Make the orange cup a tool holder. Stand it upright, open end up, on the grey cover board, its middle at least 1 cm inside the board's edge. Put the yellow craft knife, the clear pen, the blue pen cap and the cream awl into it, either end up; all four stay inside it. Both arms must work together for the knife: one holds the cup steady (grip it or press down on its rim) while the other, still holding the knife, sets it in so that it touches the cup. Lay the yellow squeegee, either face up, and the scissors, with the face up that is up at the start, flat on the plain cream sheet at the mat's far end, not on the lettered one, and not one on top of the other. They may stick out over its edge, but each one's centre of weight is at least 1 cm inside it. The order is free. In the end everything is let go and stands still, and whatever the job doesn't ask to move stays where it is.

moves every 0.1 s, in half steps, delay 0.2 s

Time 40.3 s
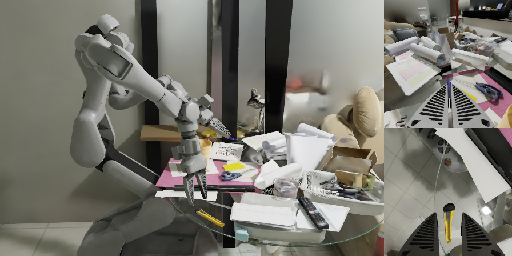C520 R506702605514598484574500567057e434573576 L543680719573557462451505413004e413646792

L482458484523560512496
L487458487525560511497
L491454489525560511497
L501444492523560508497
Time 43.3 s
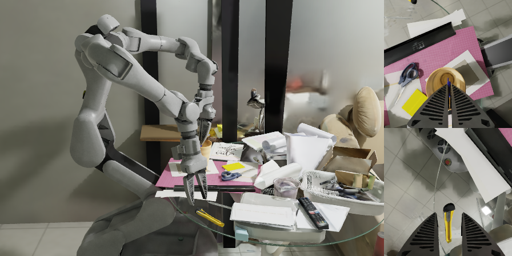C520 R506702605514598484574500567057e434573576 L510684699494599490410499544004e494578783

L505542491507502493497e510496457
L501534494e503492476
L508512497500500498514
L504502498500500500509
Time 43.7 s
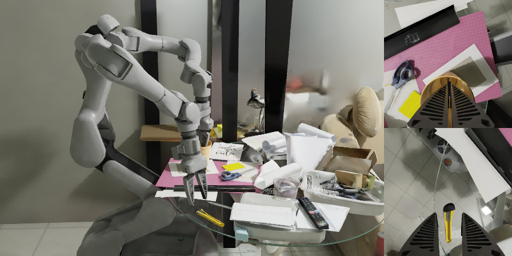C520 R506702605514598484574500567057e434573576 L510694697500600500410500544004e498578770

L502500498500500500507
hold
hold
hold
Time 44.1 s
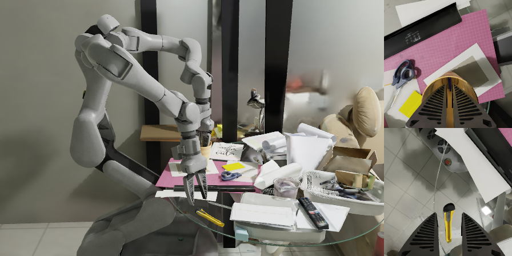C520 R506702605514598484574500567057e434573576 L511695697500600500410500544012e498578769

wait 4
L498480498494502503500
L498458498490500505500
L502432504487500507500
L502416504483500508500e484438560
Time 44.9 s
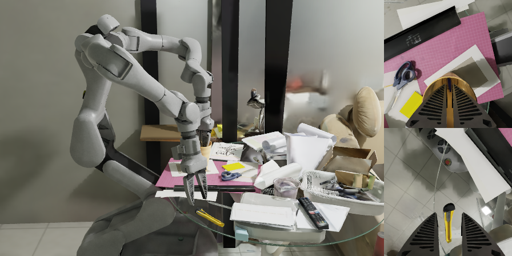C520 R506702605514598484574500567057e434573576 L510692696499600498410500544012e497576771

L524420516471484509500e463458604
L553426525459468508500
L557456540455458511500
L551476549453456513500
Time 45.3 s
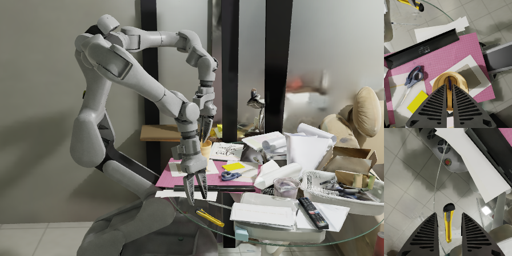C520 R506702605514598484574500567057e434573576 L513676696493598479408502539012e492570787

L552496551453452509500
L558514552454450507500
L556542552458450500505
L564560552459450494505
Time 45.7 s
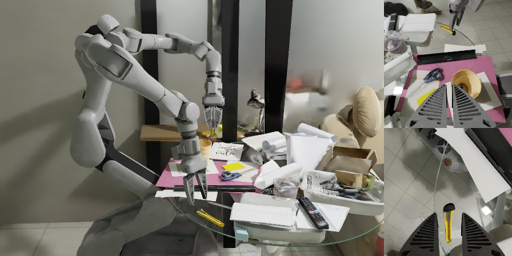C520 R506702605514598484574500567057e434573576 L526669703502581441400504503012e472577813

L558576550459450490507
L559584548461448488505
L553588547461448488507
L555584542461450488506
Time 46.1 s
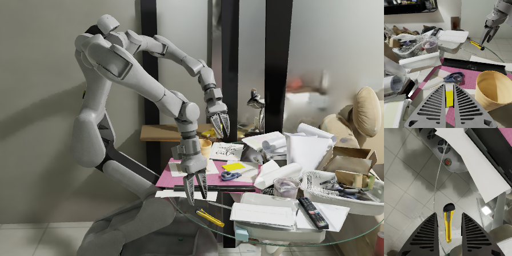C520 R506702605514598484574500567057e434573576 L540679710529561426405508469018e460584821

L552584537463452488507
L552584533463456488505e491640455
L537580526475474495500e491618453
L511594527490488503500
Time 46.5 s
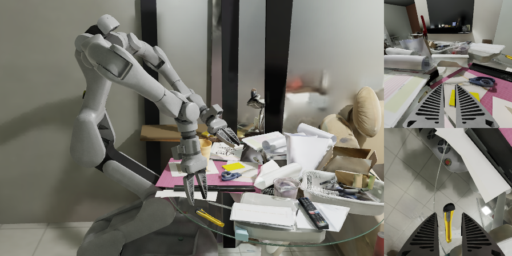C520 R506702605514598484574500567057e434573576 L555693720561536429423505436026e458601818

L514562521
L518536514
L511518507
L502504500
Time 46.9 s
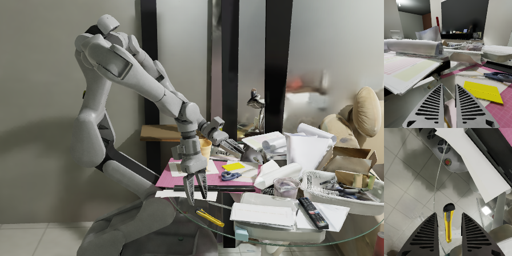C520 R506702605514598484574500567057e434573576 L560708725568530433429500429027e458617810

L500498498
hold
hold
hold
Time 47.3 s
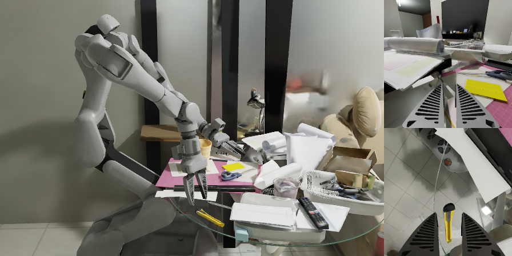C520 R506702605514598484574500567057e434573576 L561708725568530433429500429027e459618809

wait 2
L511502507
L521506512
L530504515
L532502513
L532502513
L532502513
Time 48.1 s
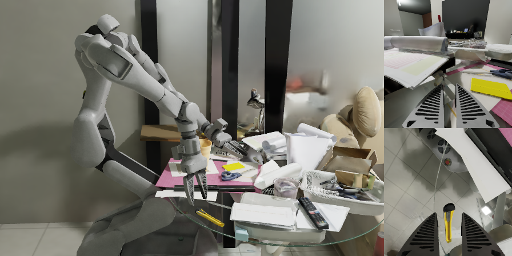C520 R506702605514598484574500567057e434573576 L565710728568530433429500429027e460620807

L532502513
L532502513
L530502501
L529502491
